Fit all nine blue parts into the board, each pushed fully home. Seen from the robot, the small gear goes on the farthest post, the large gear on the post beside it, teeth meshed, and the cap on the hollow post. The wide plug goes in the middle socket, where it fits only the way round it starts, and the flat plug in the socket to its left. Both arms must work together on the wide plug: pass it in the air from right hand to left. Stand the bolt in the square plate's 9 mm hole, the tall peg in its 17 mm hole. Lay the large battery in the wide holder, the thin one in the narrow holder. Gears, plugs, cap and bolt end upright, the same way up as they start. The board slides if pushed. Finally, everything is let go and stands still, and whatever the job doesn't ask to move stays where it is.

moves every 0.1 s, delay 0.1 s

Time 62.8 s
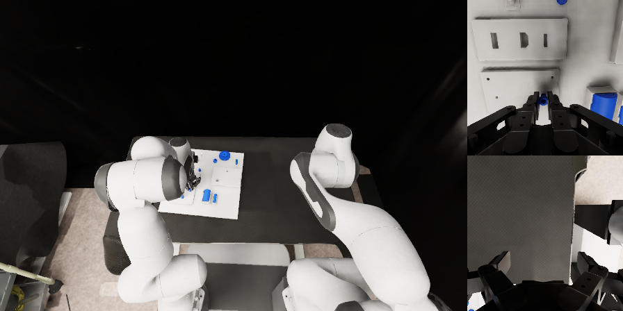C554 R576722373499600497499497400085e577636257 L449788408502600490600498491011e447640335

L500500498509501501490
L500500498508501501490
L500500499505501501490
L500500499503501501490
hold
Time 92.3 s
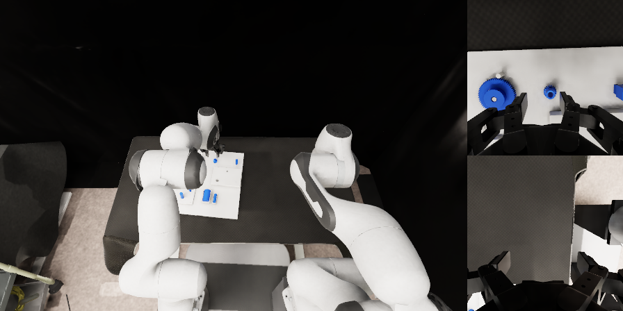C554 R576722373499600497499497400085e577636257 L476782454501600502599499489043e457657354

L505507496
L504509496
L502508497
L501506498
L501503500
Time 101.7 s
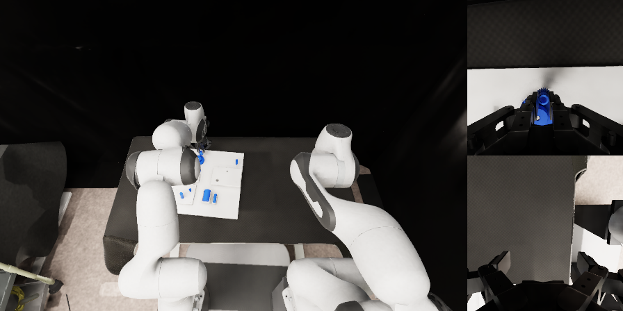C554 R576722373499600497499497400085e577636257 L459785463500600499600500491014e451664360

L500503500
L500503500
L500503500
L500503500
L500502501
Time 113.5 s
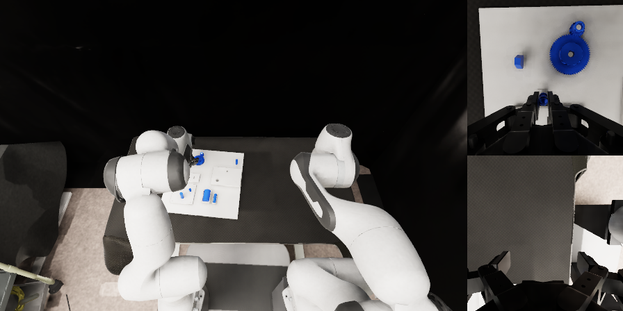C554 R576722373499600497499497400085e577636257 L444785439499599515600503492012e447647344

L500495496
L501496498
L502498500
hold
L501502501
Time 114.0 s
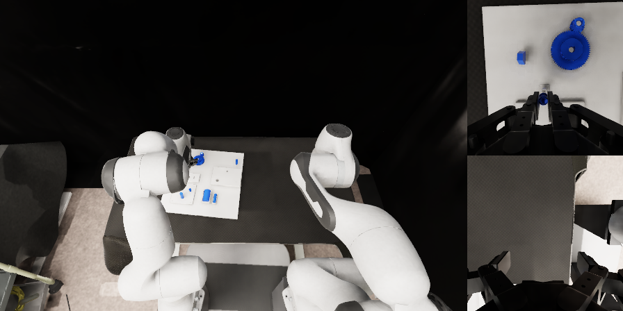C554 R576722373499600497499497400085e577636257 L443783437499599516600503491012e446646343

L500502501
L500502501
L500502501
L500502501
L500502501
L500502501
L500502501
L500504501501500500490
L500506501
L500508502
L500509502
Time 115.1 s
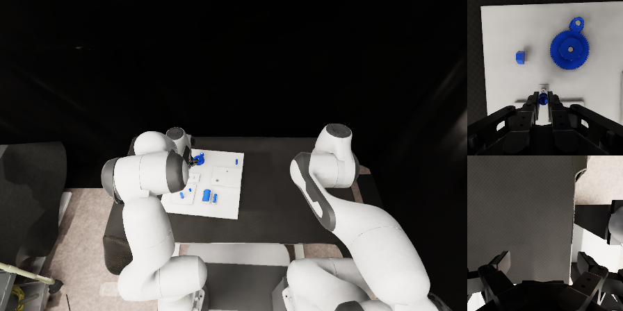C554 R576722373499600497499497400085e577636257 L444784437499599516600503491012e446646343

L500509502
L500507502
L499505503
L499504503
L499502503
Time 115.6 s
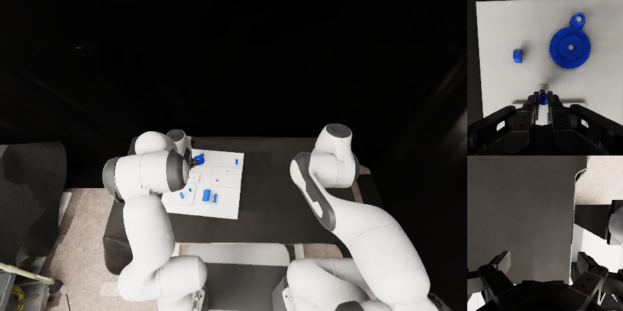C554 R576722373499600497499497400085e577636257 L444786437499599516600502491012e446647344

L499502504
L499501504
L499501504
L499501504
L499501504
L499501504
L499501504
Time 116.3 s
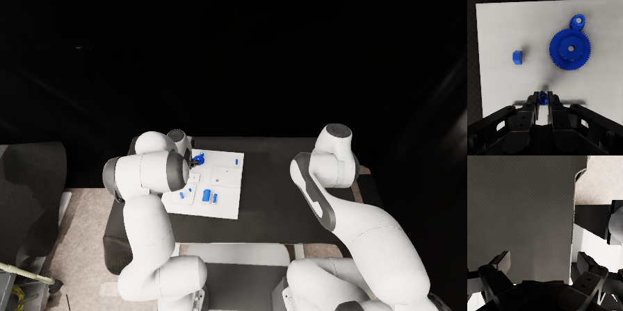C554 R576722373499600497499497400085e577636257 L444786437499599517600503490012e446647345

L499501504
L499501505
L499501505
L499502505
L500502505
L500502505
L500502504
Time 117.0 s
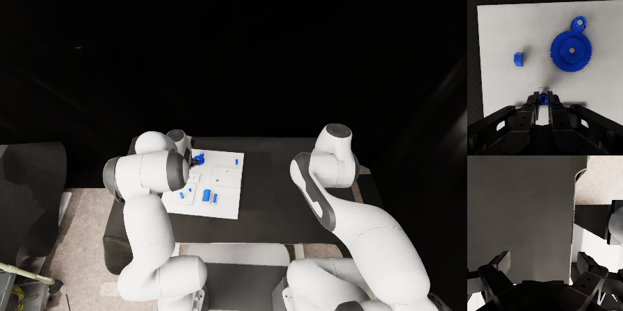C554 R576722373499600497499497400085e577636257 L443787438499599517600503491012e446648345

L500502504498500500490
L500502503495500500490
L500503503492500500490
L500502503490500499490
L500502502489500499490
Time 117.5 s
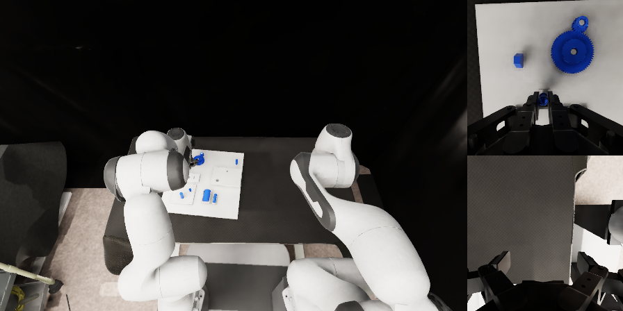C554 R576722373499600497499497400085e577636257 L443787439499599514600502490012e446649346

L500502502490500499490
L500502501491500499490
L500502501493500499490
L500501501495500499490
L501500501497500499490
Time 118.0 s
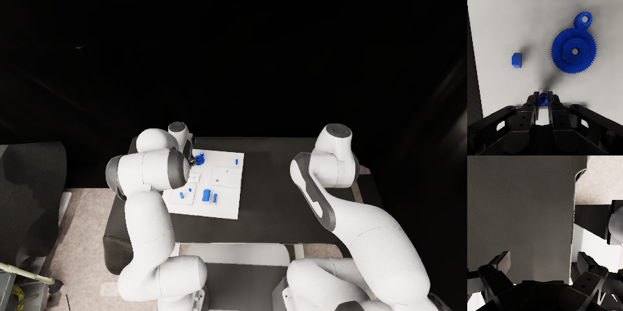C554 R576722373499600497499497400085e577636257 L443788439499600504600502490012e446650348

hold
hold
hold
L500499500499500499517
L500500500500500498517
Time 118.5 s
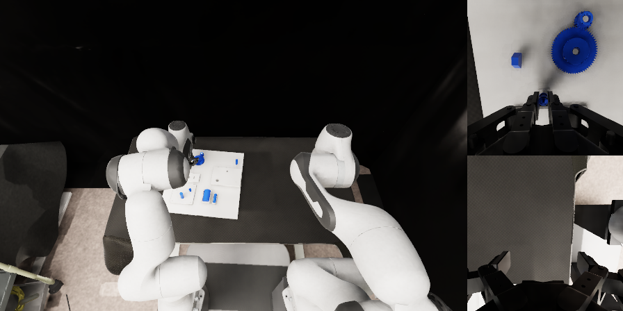C554 R576722373499600497499497400085e577636257 L443788439499600502599501490012e446651349

L501499500500499498517
L501499500500499499508
L503499499
L504499499
L504499499
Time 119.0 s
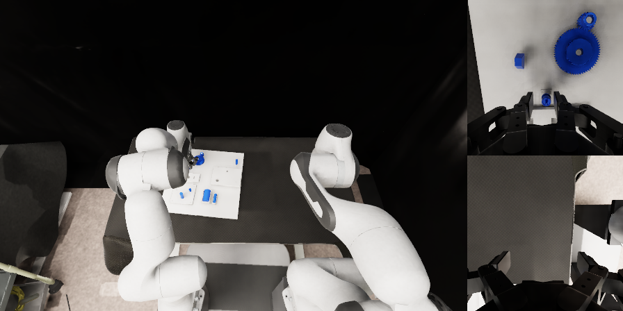C554 R576722373499600497499497400085e577636257 L443788439500600502600500491028e445651349

L503499499
L501499498
L500500498
L500500498
L500491498
L500482498
L496474507500501500500
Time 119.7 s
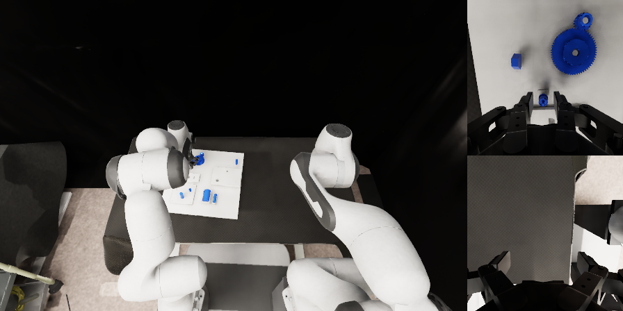C554 R576722373499600497499497400085e577636257 L443788439500600502600500490028e445651349

L492468516
L488474524500502500500
L485483526499503500500
L485493524
L489500518
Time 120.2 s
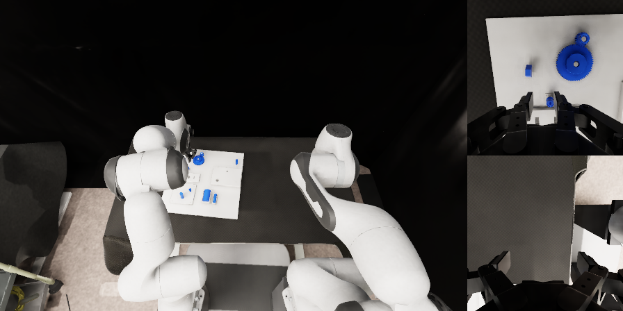C554 R576722373499600497499497400085e577636257 L441779445500600501599500489028e445650348

L491507517
L493509515
L493508514500502500500
L492506514
L492505512
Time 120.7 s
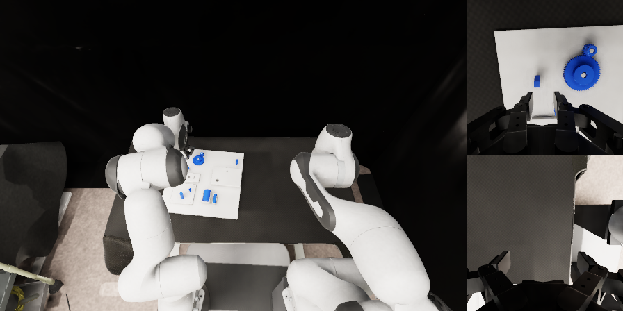C554 R576722373499600497499497400085e577636257 L438780450500600500599500488028e444653351

L493506510
L494508508
L494509506
L495507505
L495504505
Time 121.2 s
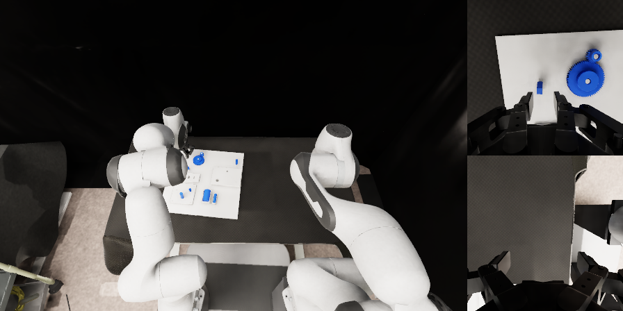C554 R576722373499600497499497400085e577636257 L438782452500600500599500488028e443655353

L495502505
L495501504
L495501503
L496501502
L497501501
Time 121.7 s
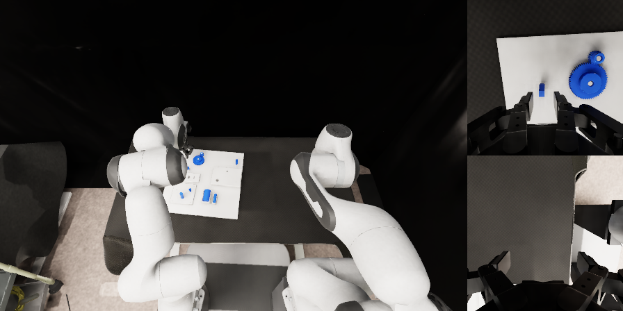C554 R576722373499600497499497400085e577636257 L437783453500600501599500487028e443656353

hold
hold
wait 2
L500505500500502501500
L500508500500503501500
L500509501500503501500
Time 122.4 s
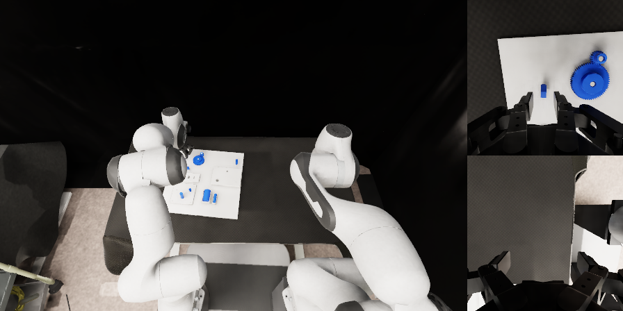C554 R576722373499600497499497400085e577636257 L436783453500600500599500487028e443657354

L499510501
L499510502
L499510503501502501500
L499510503
L499510504
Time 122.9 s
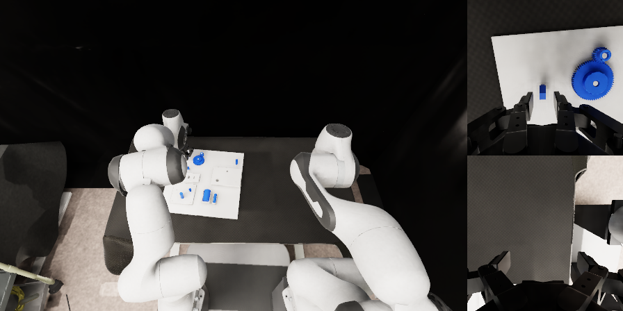C554 R576722373499600497499497400085e577636257 L436787452501600499599499484028e442658355

L499507504
L499504503
L499502503
L499500503
L499500503
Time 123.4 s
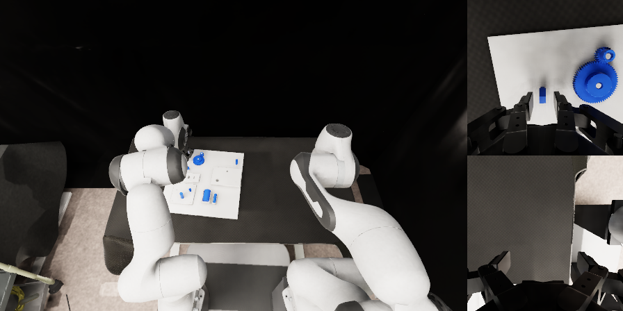C554 R576722373499600497499497400085e577636257 L436789452501600499599499484028e442660356

L499500503
L499501502
hold
hold
hold
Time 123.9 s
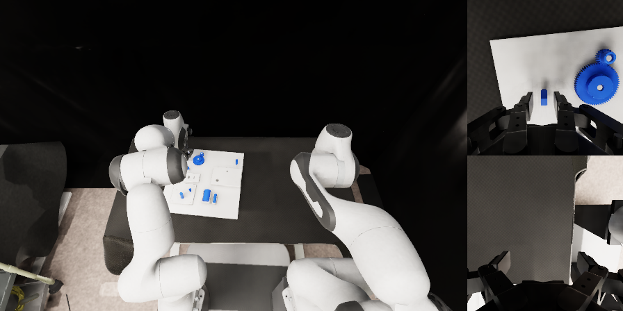C554 R576722373499600497499497400085e577636257 L436789453500600500599500483028e442660356

hold
hold
hold
L500499499500499500472
L500499499500499500472
L500499499500499500473
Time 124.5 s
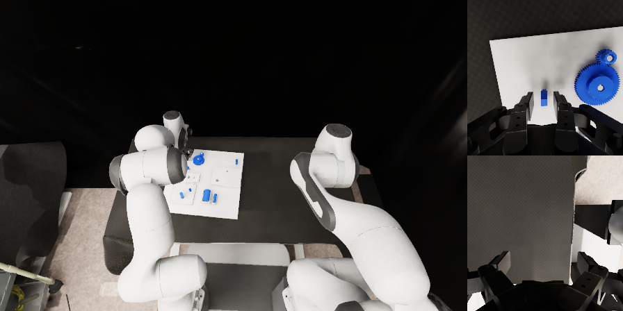C554 R576722373499600497499497400085e577636257 L436789453500600500599500483020e442660356

L500499499500499500488
L500499499500500500491
L500499499500500500491
L500499499500500500491
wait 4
L500492498
L500485497499499500491
L500478485496498502491
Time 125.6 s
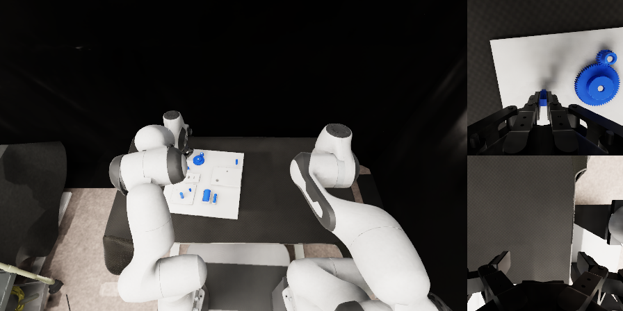C554 R576722373499600497499497400085e577636257 L436789453500600501599500484009e442659356

L499473473494497503491
L499476458492497504491
L499480449491497505491
L500486452492497504491
L500491454492498504491
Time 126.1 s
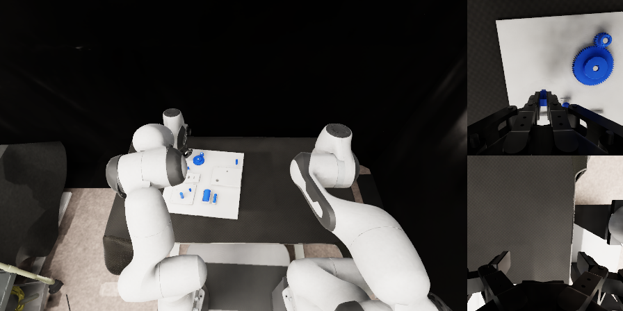C554 R576722373499600497499497400085e577636257 L435783445497600495599503487009e443654351

L500494459493498504491
L500496463494498503491
L501496473495498502491
L501497476496499502491
L500498479496499502491
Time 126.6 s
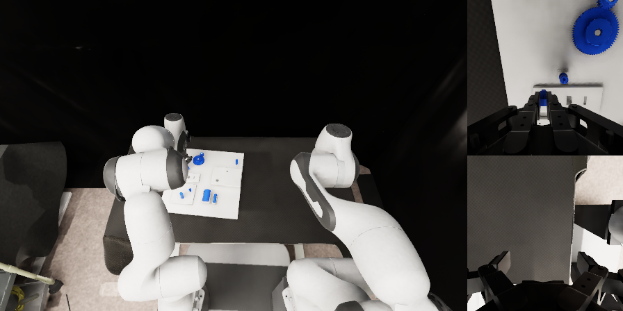C554 R576722373499600497499497400085e577636257 L435782434494599488599505490009e445649347

L500499480497500502491
L501499481497500502491
L501498484
L501500488
L501502491
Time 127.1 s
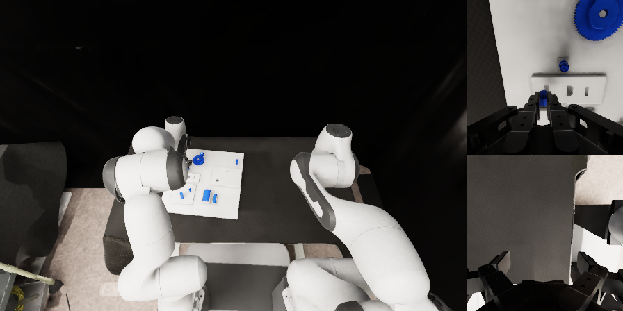C554 R576722373499600497499497400085e577636257 L435784429493599486599506490009e445648346

L501504493
L501503495
L501501497
L501500498
L501500498
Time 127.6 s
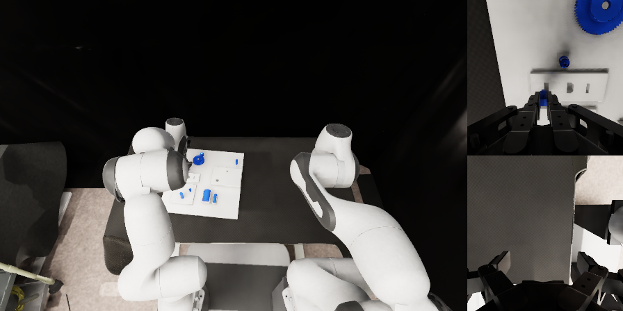C554 R576722373499600497499497400085e577636257 L435785428492599485599506490009e446648345

L501500498
L501500498
L502500498
L501499499
hold
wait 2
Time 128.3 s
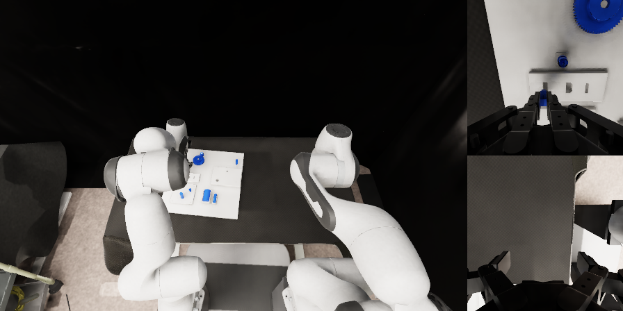C554 R576722373499600497499497400085e577636257 L436785428492599485599507490009e446648345

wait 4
L501502500
L501504500498499500491
L501507501
L501509501
L501510501
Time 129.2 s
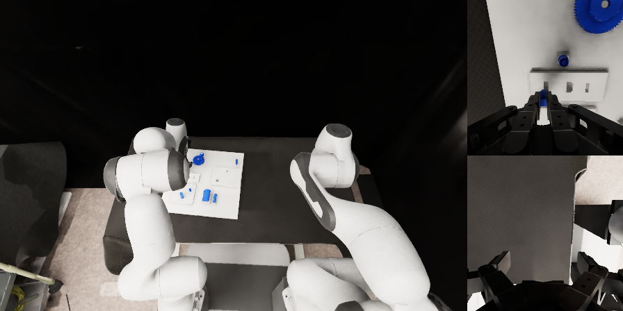C554 R576722373499600497499497400085e577636257 L436784427492599485599507490009e446648345

L501511501
L501510502
L501510503
L501509503
L501508504
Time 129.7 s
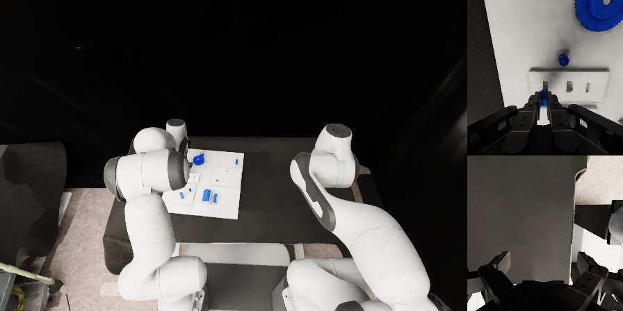C554 R576722373499600497499497400085e577636257 L436785427492598484599507491009e446648346

L501508504
L501508504
L501507504
L501505505
L501503506
L501502505
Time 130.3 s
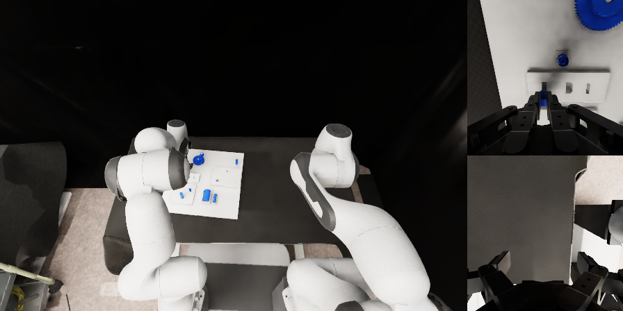C554 R576722373499600497499497400085e577636257 L436787427492598483599507491009e446649347

L501502503
L501502502
L502502501
L502502500
L502502500501500500491
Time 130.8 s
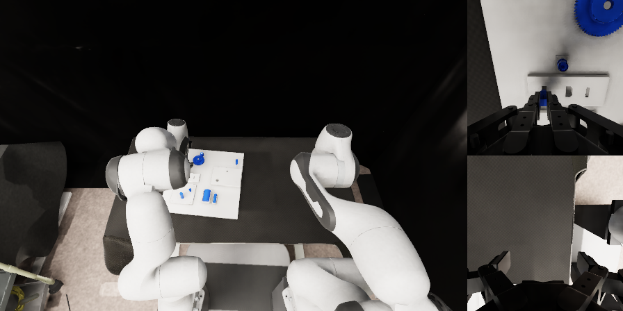C554 R576722373499600497499497400085e577636257 L436787428492598484599507491009e446650347

L502502500
L502500500502501499491
L502500500503501499491
L501500500504501498491
L501499499505501497491
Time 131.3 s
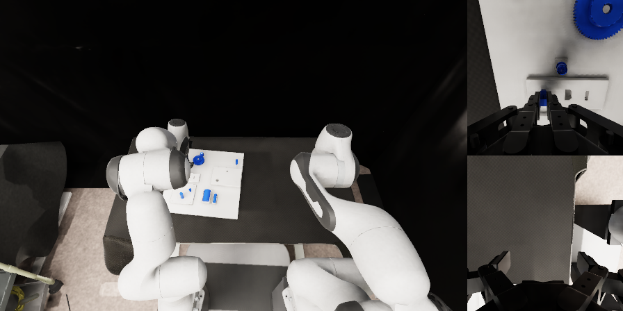C554 R576722373499600497499497400085e577636257 L437788429492598485599507491009e446650348

L501499499506501497491
L501498500507501496491
L500497501508501495491
L500496501509501494491
L499497500509501493491
